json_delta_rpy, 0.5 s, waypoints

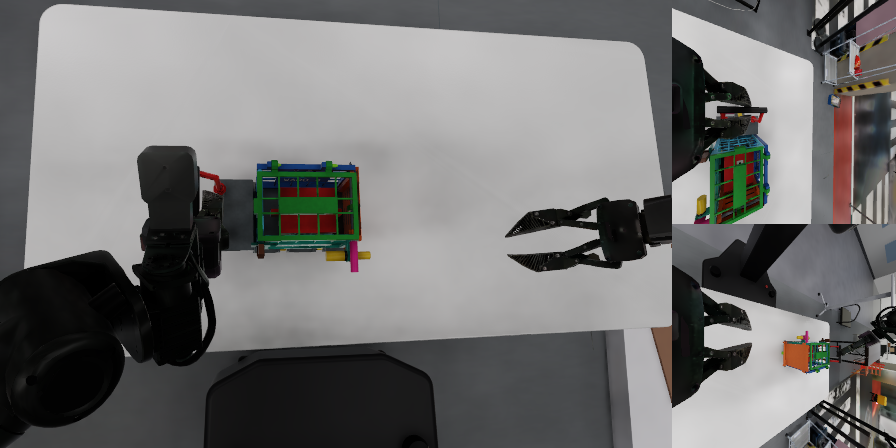R 374 -196 184, -4 70 -71, 100 5 -1, 26. L 441 264 183, 57 0 -82, 2 -100 1, 17. Camera 300 194 843, 15 -18 -97, -3 -98 18

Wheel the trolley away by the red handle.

{"right": {"position": {"x": 1.0, "y": -0.3, "z": 0.8}, "rotation": {"roll": 0.1, "pitch": -0.1, "yaw": 0.0}, "grip": 0.28}, "left": {"position": {"x": 0.8, "y": 32.0, "z": 0.0}, "rotation": {"roll": -0.1, "pitch": 0.2, "yaw": 0.0}, "grip": 0.16}}
